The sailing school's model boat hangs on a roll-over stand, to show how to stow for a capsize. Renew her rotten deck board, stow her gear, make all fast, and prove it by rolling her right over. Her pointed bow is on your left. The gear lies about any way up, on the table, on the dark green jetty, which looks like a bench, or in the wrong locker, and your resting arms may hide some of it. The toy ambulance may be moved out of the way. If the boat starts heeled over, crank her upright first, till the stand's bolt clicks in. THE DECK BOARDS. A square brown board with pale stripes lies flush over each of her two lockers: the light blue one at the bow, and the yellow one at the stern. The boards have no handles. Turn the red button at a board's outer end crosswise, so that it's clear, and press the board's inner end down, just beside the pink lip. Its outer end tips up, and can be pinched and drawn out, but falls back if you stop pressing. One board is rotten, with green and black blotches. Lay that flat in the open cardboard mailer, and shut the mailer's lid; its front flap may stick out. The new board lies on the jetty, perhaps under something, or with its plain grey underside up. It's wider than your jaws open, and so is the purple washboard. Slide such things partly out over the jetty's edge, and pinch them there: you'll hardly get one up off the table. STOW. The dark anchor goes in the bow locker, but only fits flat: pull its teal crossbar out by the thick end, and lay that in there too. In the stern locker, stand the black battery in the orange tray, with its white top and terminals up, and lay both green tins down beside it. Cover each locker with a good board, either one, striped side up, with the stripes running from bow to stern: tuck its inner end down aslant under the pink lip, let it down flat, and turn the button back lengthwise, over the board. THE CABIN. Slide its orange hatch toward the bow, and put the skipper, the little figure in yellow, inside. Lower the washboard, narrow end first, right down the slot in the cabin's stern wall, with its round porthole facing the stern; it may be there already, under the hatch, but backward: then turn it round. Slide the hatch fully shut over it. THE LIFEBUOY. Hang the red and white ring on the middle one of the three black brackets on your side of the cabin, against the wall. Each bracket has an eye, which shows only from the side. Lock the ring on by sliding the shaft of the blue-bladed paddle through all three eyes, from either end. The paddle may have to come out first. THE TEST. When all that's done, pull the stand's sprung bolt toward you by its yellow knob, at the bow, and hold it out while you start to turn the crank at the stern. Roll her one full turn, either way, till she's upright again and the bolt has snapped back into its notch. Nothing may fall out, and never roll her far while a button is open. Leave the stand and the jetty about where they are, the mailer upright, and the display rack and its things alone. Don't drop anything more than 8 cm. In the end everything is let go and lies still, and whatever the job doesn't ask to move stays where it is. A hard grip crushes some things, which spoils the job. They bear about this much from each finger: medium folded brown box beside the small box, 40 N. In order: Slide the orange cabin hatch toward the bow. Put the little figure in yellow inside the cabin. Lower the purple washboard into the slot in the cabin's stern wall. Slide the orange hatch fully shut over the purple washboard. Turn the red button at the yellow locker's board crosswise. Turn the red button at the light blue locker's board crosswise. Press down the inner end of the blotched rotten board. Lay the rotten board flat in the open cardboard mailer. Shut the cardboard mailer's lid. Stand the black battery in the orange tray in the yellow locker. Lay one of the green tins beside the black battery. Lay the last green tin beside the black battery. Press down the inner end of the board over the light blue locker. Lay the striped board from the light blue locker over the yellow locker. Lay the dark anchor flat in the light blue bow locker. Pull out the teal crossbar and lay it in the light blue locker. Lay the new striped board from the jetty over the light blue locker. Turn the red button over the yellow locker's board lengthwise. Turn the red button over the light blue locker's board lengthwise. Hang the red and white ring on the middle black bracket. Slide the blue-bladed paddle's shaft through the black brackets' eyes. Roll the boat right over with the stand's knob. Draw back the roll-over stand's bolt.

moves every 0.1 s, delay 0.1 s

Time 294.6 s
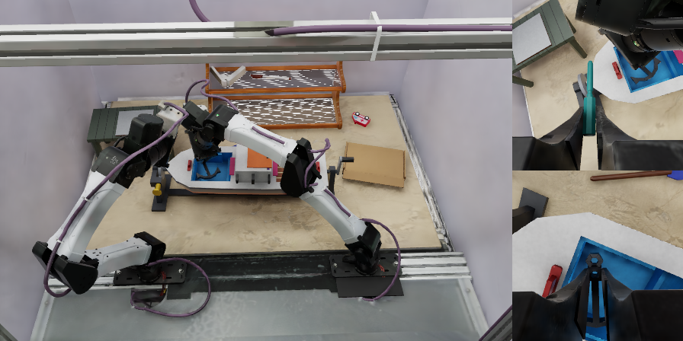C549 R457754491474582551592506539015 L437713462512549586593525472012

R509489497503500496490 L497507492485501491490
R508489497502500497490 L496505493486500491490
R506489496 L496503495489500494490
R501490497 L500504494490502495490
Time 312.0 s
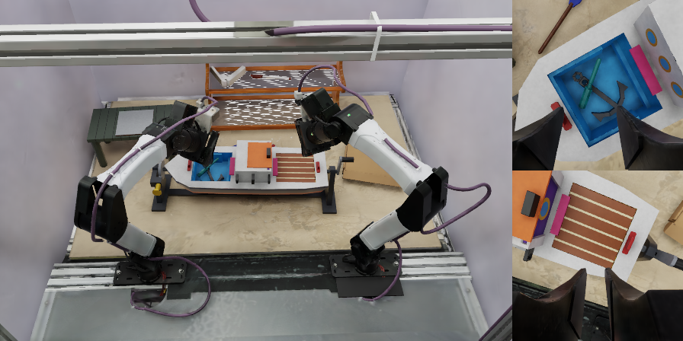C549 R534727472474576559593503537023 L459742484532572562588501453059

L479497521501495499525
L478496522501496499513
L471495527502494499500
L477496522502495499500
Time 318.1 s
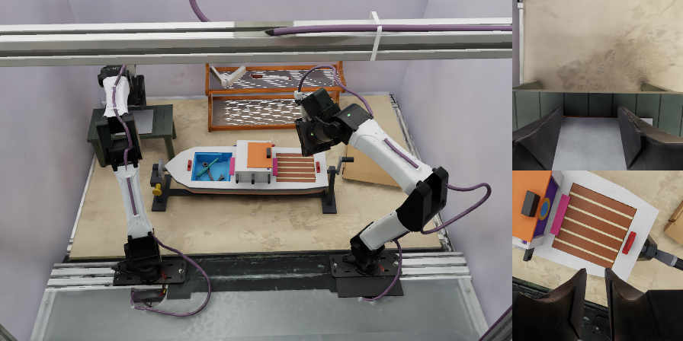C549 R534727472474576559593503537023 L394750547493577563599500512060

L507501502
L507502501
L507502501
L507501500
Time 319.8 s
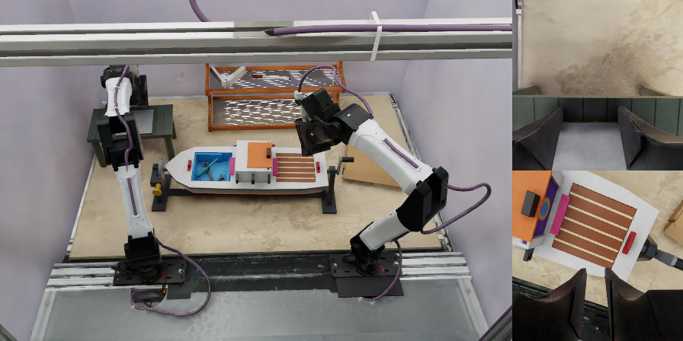C549 R534726472474576559593503537023 L396750548493576565599500511060

hold
hold
hold
hold
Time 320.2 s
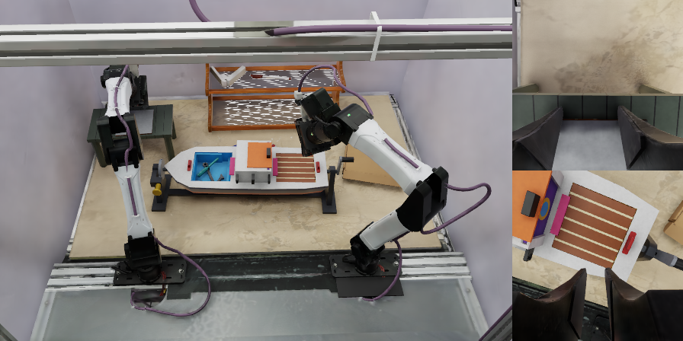C549 R534726472474576559593503537023 L396750548493576564599500511060

L499499498500499500500
L499499494
L499499491500498500500
L498500490500497500500
L497500491501496499500
L496501492501495500500
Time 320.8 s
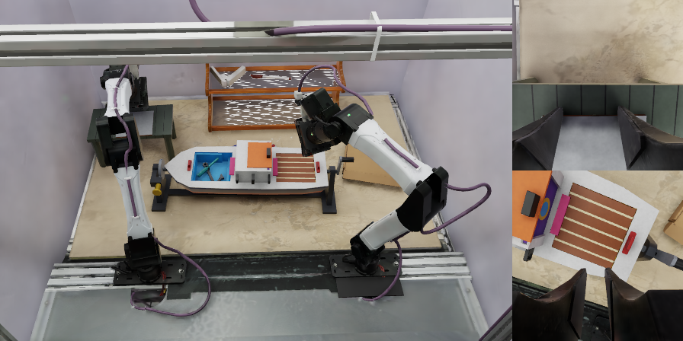C549 R534726472474576559593503537023 L397750545493577563599500510060

L495502492501494500500
L494503492501493500500
L494504492501493499500
L493504493501493500500
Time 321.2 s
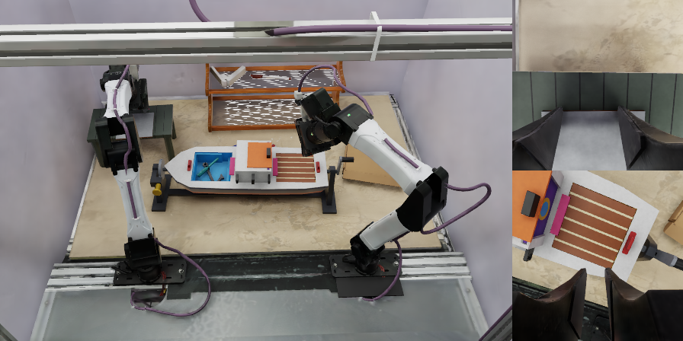C549 R534726472474576559593503537023 L397749541493577563599500511060

L493504496501494500500
L492504496501493500500
L492504495501493500500
L492504496501493500500
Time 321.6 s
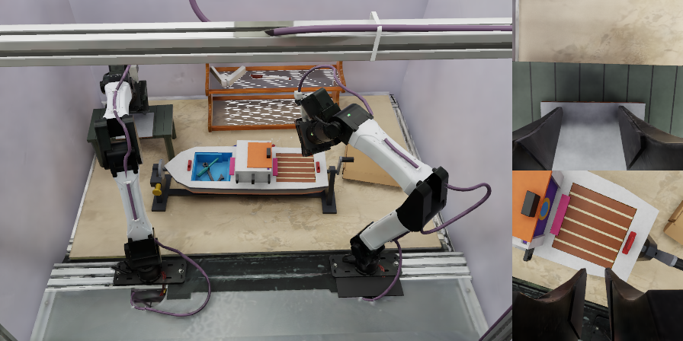C549 R534726472474576559593503537023 L398749539492577563599500512060

L492504497501493500500
L491504501501494500500
L491504502501494500500
L491504502501495500500
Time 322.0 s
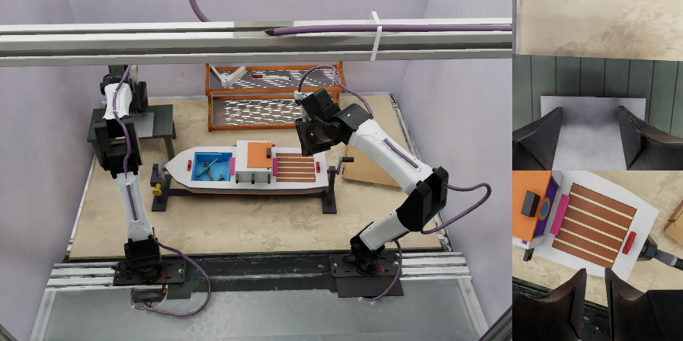C549 R534726472474576559593503537023 L398749538491577564599500514060

L492504502501495500500
L492504502501495500500
L494504502500496500500
L495504502
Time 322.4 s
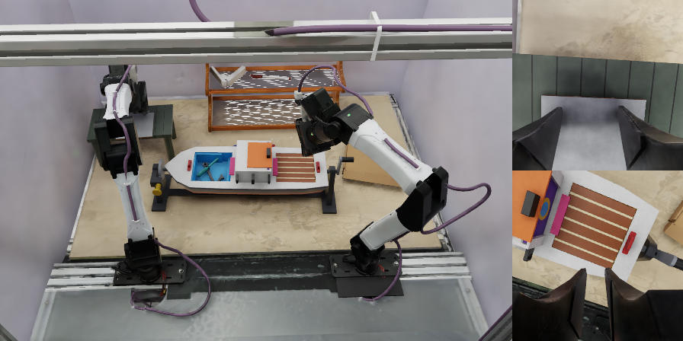C549 R534726472474576559593503537023 L398749538490576564599499516060

L496504501
L498504502
L499504502
L499504502
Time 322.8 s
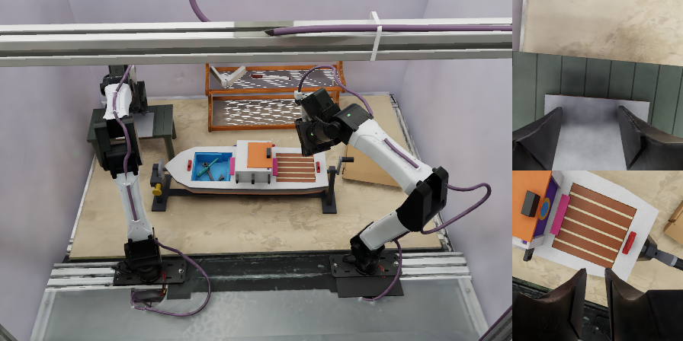C549 R534726472474576559593503537023 L397749538488576564598500519060

L499503502
L499503502
L499503502
L500503502
L499503502
L499503502
L499503502
L499503502
L499495502
L499487503
L500480501500501500527
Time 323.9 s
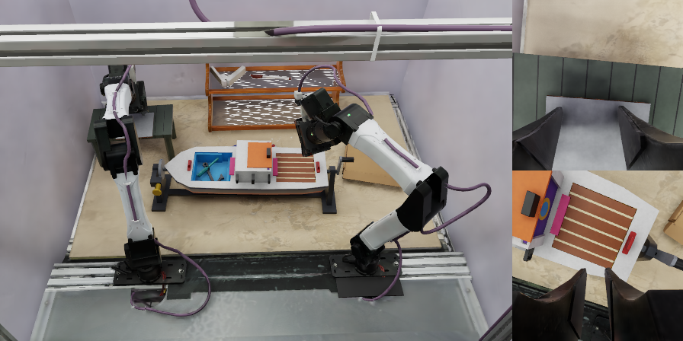C549 R534726472474576559593503537023 L396749539488576564598500519060

L503473497500501500527
L507469481503503501520
L510466469506505502500
L511468461507506502500
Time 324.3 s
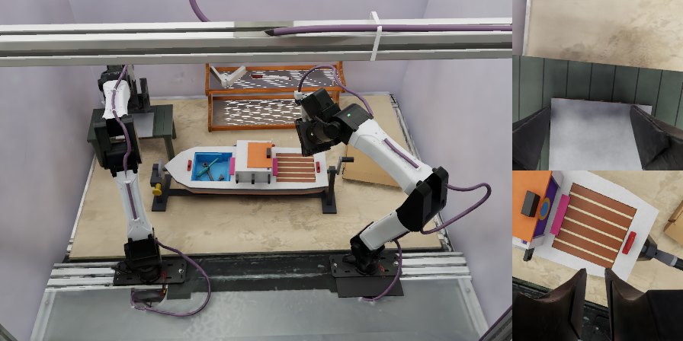C549 R534726472474576559593503537023 L395748538488578562598500519086

L511460461510507502500
L509459469511506502500
L509463478512506502500
L510468483511506502500
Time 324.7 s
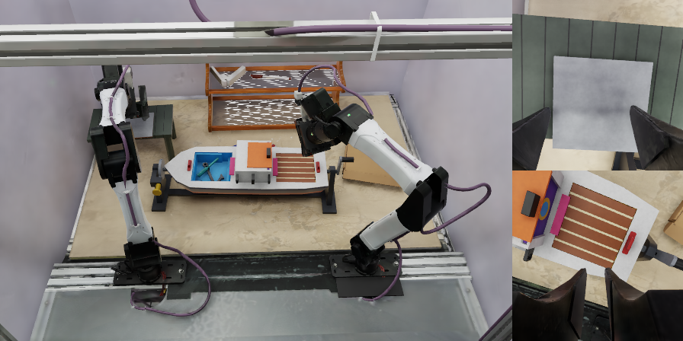C549 R534726472474576559593503537023 L397745526490577563599500517086

L510471486510506502500
L508471488509506502500
L507471489509505502500
L507472490509505502500
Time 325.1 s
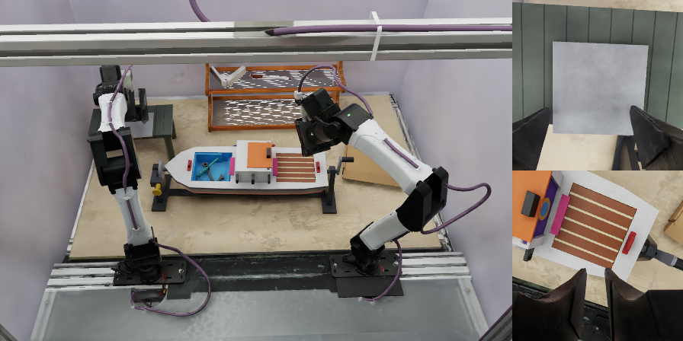C549 R534726472474576559593503537023 L398743522491575565599499514086

L508473489509504502500
L509473489509505502500
L508473492508504502500
L506474495508504502500
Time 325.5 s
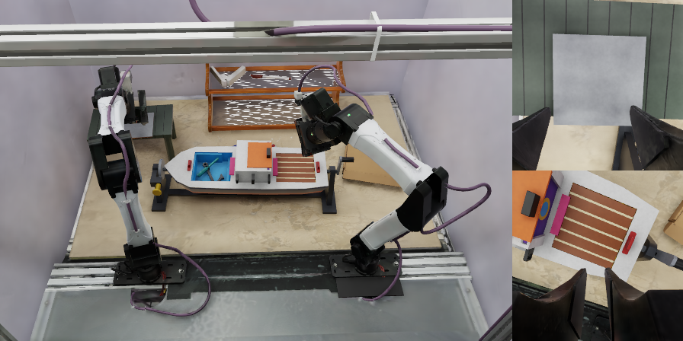C549 R534726472474576559593503537023 L398742519492574567599499513086

L506476497508503502500
L506477497507503502500
L506477497507503502500
L506477497507503502500
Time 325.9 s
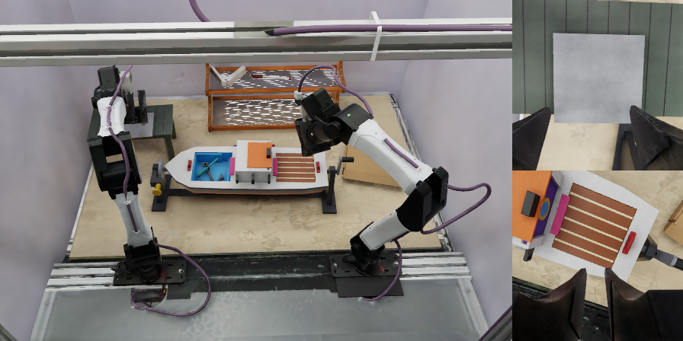C549 R534726472474576559593503537023 L398742519492574567599499513086

L506478497507503502500
L505484499505502501500
L503492501503502501500
L501502502
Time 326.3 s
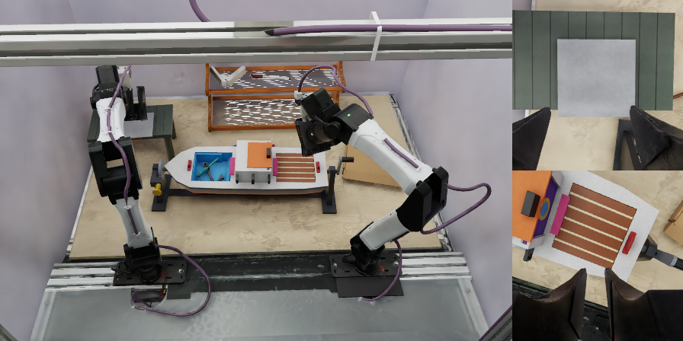C549 R534726472474576559593503537023 L399735518492569572599500511086

L500506501
L500506501
L500506501
L500505501
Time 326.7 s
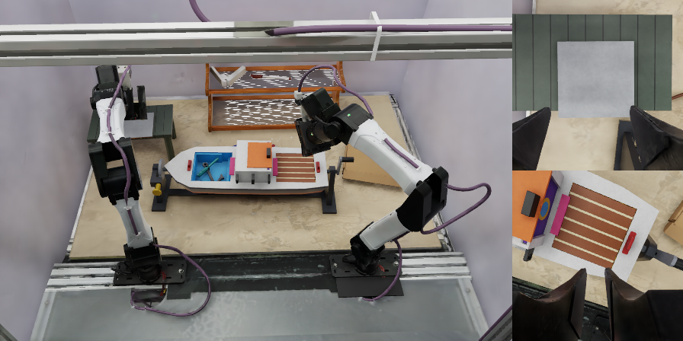C549 R534726472474576559593503537023 L399735518492568573599500510086

L500505501
L500505501
L500505501
L500504501
L500504500
L500503500
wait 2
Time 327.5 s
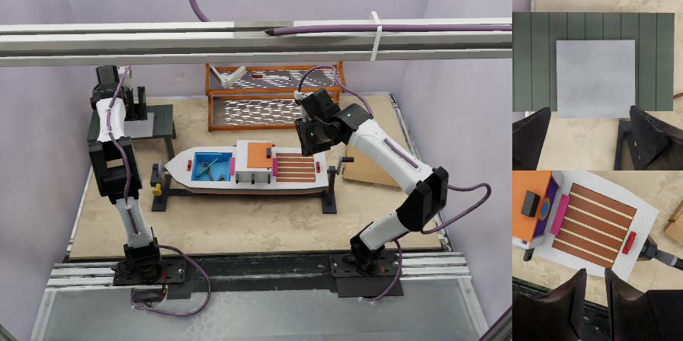C549 R534726472474576559593503537023 L399736518493569572599500510086

hold
hold
L499501498503504505460
L497502496506508511460
L496502493509512516468
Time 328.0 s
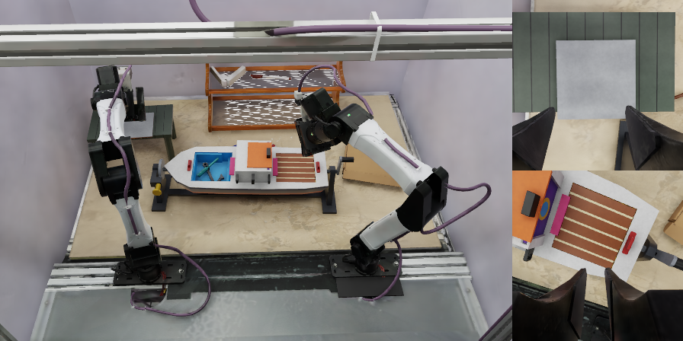C549 R534726472474576559593503537023 L399736518493569572600501510077

L496490492514515520495
L494476495519516522500
L493470498522517523500
L492472500521517523500
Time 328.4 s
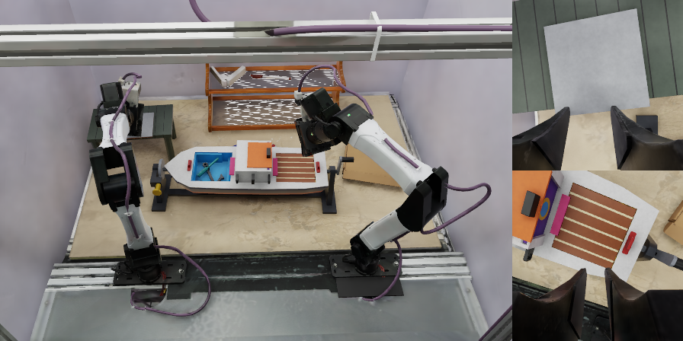C549 R534726472474576559593503537023 L399744513493565576599515496044

L491477499520517523500
L491479498519517523500
L492479497519518523500
L493476497520518523500
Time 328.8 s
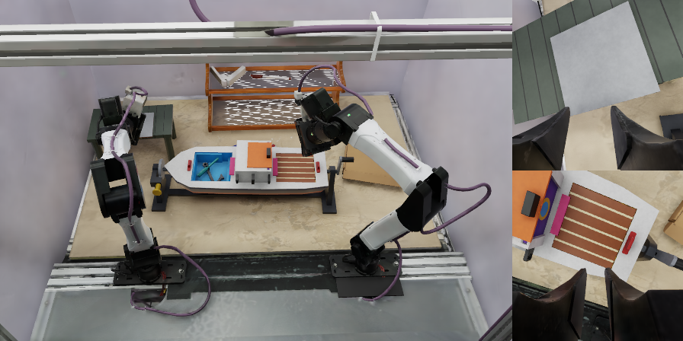C549 R534726472474576559593503537023 L398745511495554584593534483044

L494475497520518523500
L495476497520518523500
L496477497519518523500
L497478497519519524500
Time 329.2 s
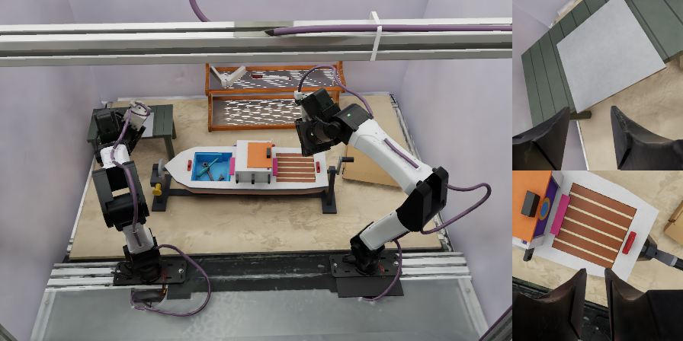C549 R534726472474576559593503537023 L396746508501543590581552475044

L498478496519519524500
L499479496519519524500
L500479495519519524500
L501480496519519524500
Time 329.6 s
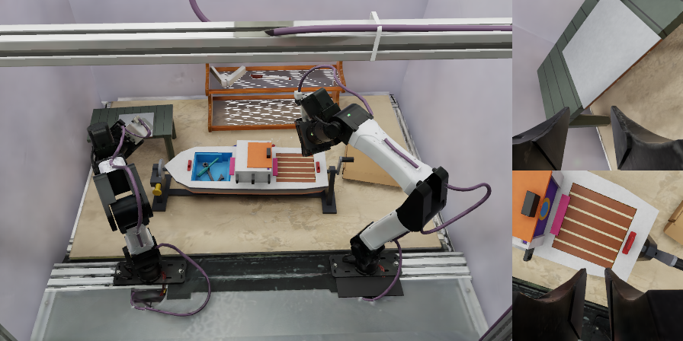C549 R534726472474576559593503537023 L394747506508532594566569470044

L501481496519519524500
L502485496518520524500
L502490497517520524500
L503496497515519523500
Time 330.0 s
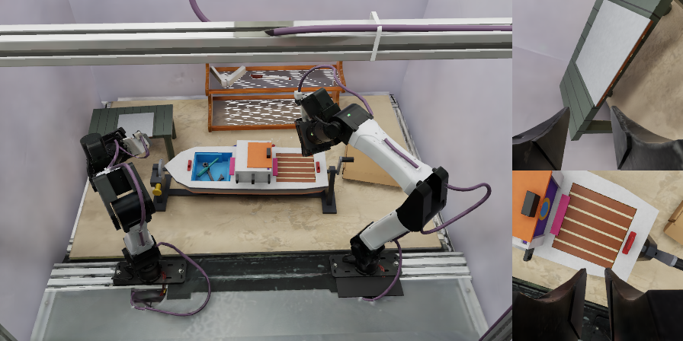C549 R534726472474576559593503537023 L393745504518521596546585473044

L504498496515519523500
L505498496515519523500
L505498496515519523500
L506500497515518522500
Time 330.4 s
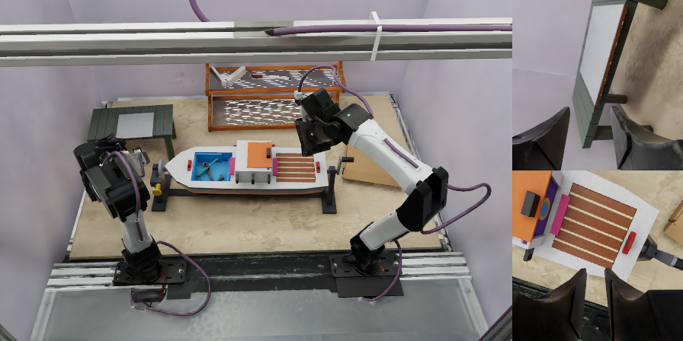C549 R534726472474576559593503537023 L392747503529515595527593477044

L506501497513517520500
L506500497511514516500
L505500497508510511500
L504500498506507507500
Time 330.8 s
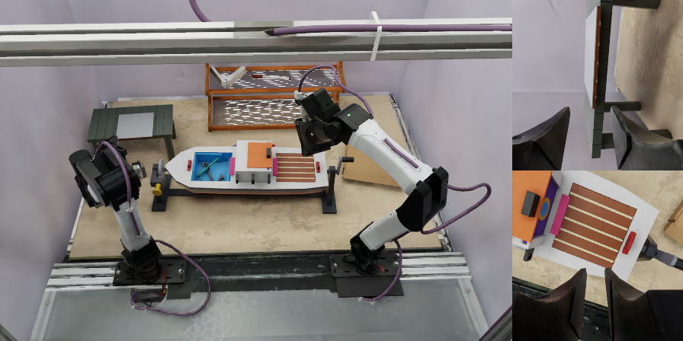C549 R534726472474576559593503537023 L393750503541510591506599486044

L502504499503504504500
L501505499
L500504498
L500502498
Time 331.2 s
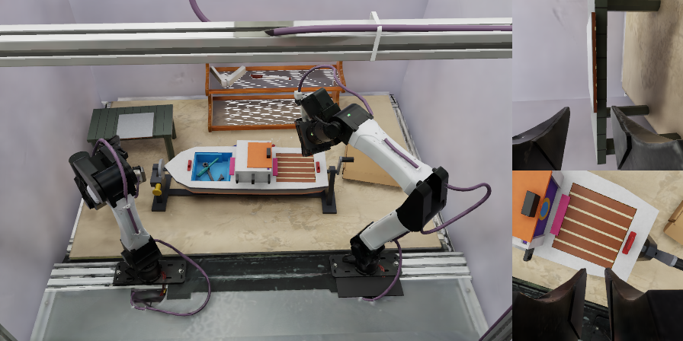C549 R534726472474576559593503537023 L394750503544509589500600490044

L499503498
L499503498
L499503498
L499503498
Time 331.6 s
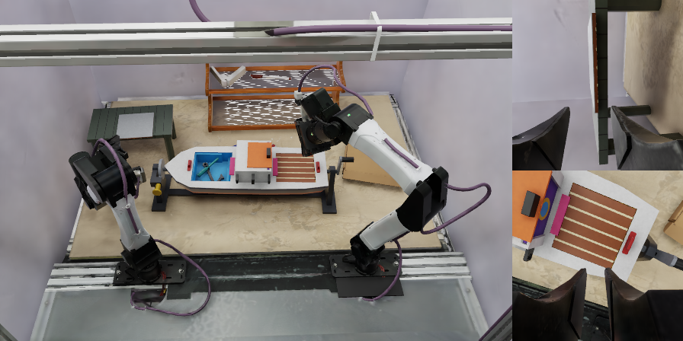C549 R534726472474576559593503537023 L394750503545508589499600491044

L499503499
L500503499
L500503499
L500503500
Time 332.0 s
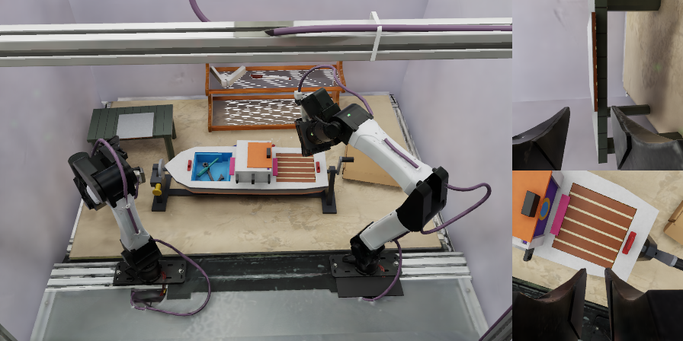C549 R534726472474576559593503537023 L393750502545508589500600491044

hold
hold
hold
hold
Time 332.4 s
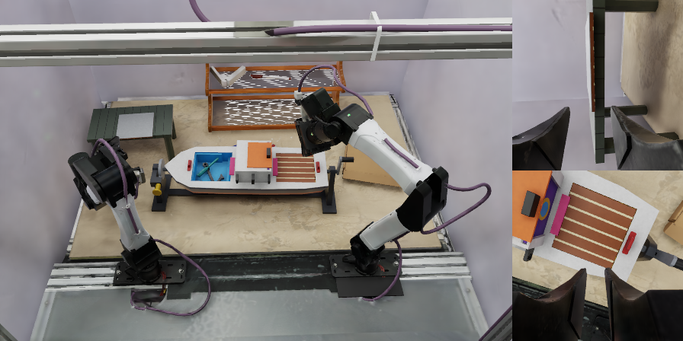C549 R534726472474576559593503537023 L393751502545509589501599490044

hold
L500500505500500500492
L500500511500500500492
L499499510501500500494
L497495513
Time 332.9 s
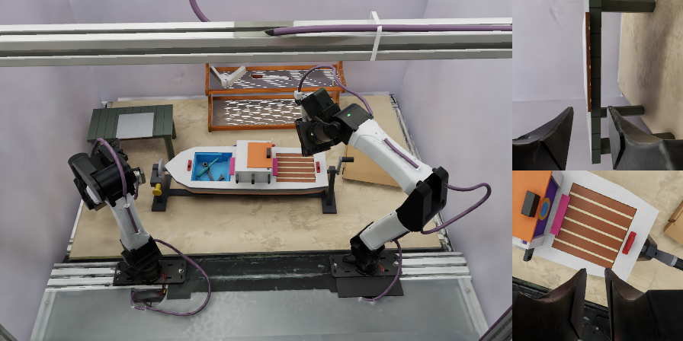C549 R534726472474576559593503537023 L393753502545510589502599488037

L498490516503499502500
L498486519504499503500
L497485519504499503500
L495485519504499503500
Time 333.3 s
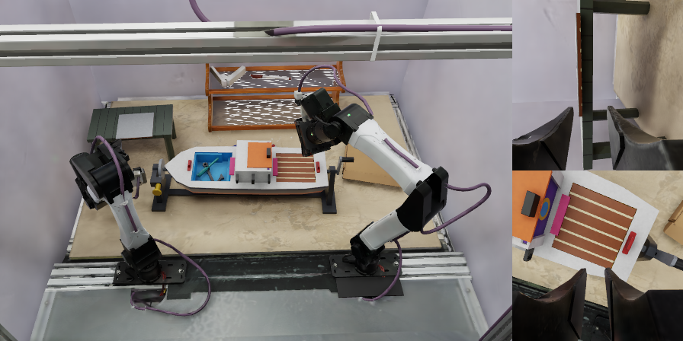C549 R534726472474576559593503537023 L394754504546511588503599487036

L495485519504499503500
L496486517504499502500
L497487514503499502500
L497487511503498502500
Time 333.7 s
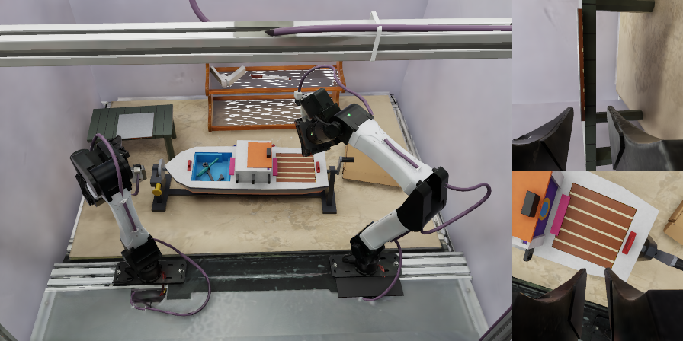C549 R534726472474576559593503537023 L393754507546511588502599487036

L497486510504498502500
L498486509504499502500
L498486509504499502500
L498487508503499502500
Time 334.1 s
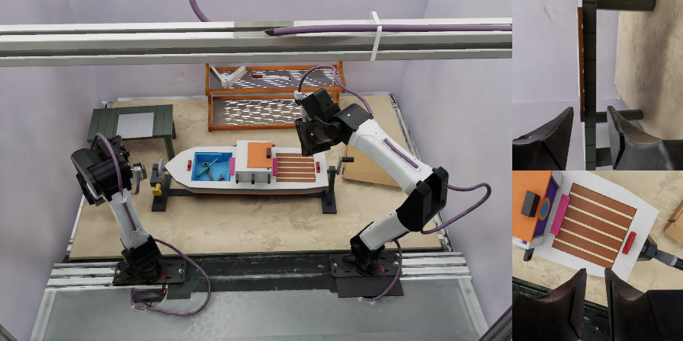C549 R534726472474576559593503537023 L393754508545510589502599487036

L498490505503499502500
L499495502
L499498500
hold
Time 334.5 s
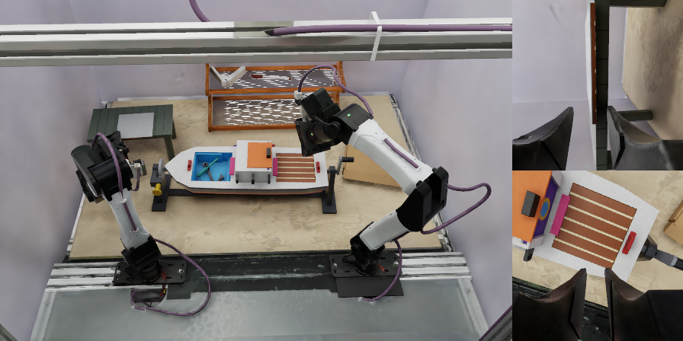C549 R534726472474576559593503537023 L393751510544509589501599490036

hold
hold
L501498499499500500475
L501495499499500500475
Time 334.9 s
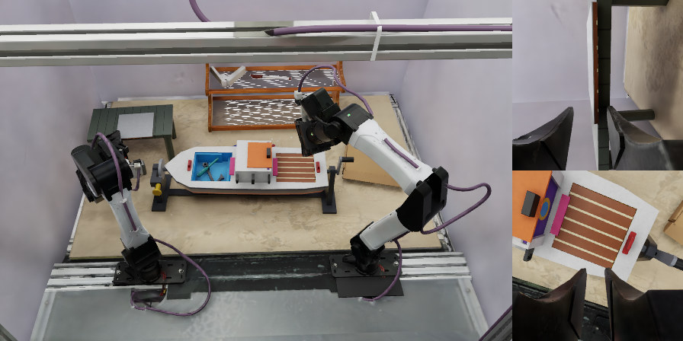C549 R534726472474576559593503537023 L392751510544508589500600491033

L501495499499500500470
L501494499500501500487
L501493500501501501494
L501493500501501501495
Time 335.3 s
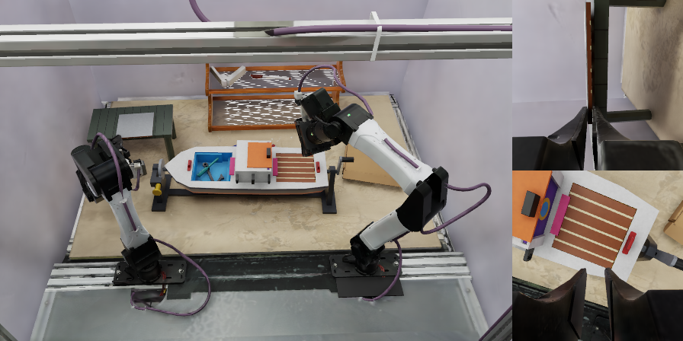C549 R534726472474576559593503537023 L392751510544509589501599489005

L501493500501501501495
L501493499501501501495
L501493499
L501494499
L501497499
hold
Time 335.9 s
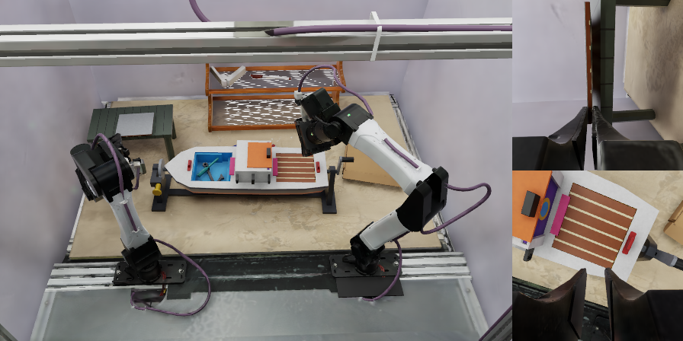C549 R534726472474576559593503537023 L392750510544509589501599490005

hold
hold
L501501496
L501501492
L501501490
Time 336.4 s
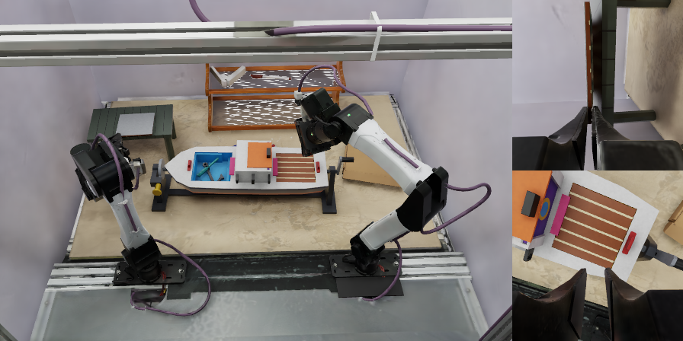C549 R534726472474576559593503537023 L393749510545509589501599490005

L501501488
L501504488
L500508486
L501511485497498498496
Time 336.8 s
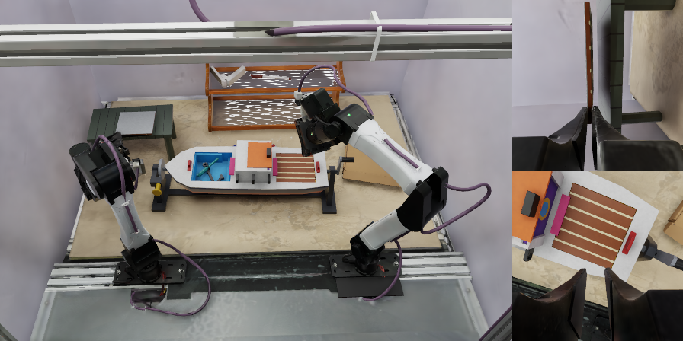C549 R534726472474576559593503537023 L393747509546507588499600492005

L501511486497498498496
L501510489498498498496
L501509492
L500510493498499499496
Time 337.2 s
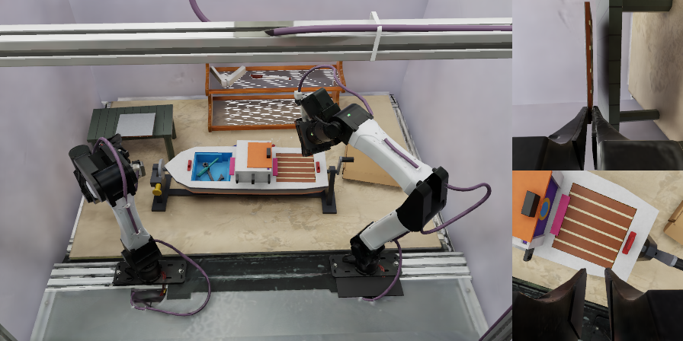C549 R534726472474576559593503537023 L394747506546508589500600492005

L499510494
L499510494
L499509495
L500506497
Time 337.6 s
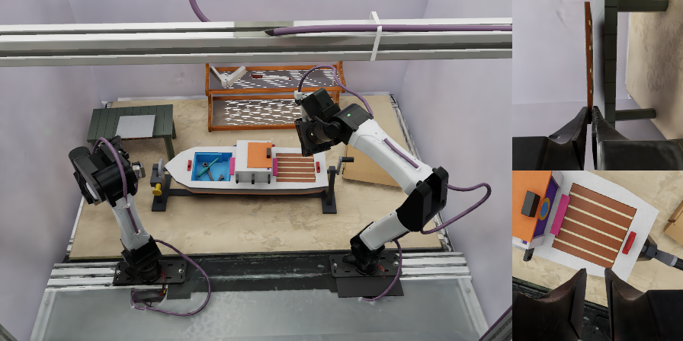C549 R534726472474576559593503537023 L394748505546508589500600491005

L500502499
hold
hold
L499504500500499500532
L499506500500499500532
